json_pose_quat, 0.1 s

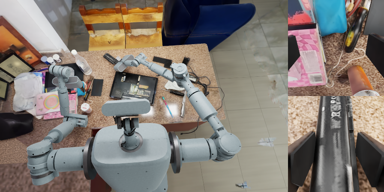R 710 131 27, 49 51 -71, 72 -70 -1, 51. L 455 410 101, 0 0 -100, 1 -100 0, 88. Camera 5 -46 1157, 33 -2 -94, -7 -100 0
{"right": {"position": [0.710, 0.131, 0.027], "rotation": [0.151, -0.852, -0.359, -0.349], "gripper": 0.051}, "left": {"position": [0.455, 0.410, 0.101], "rotation": [0.000, 1.000, 0.004, 0.000], "gripper": 0.088}}

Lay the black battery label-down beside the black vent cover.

{"right": {"position": [0.702, 0.129, 0.069], "rotation": [0.170, -0.855, -0.342, -0.351], "gripper": 0.010}, "left": {"position": [0.459, 0.396, 0.135], "rotation": [0.012, 1.000, 0.008, 0.004]}}
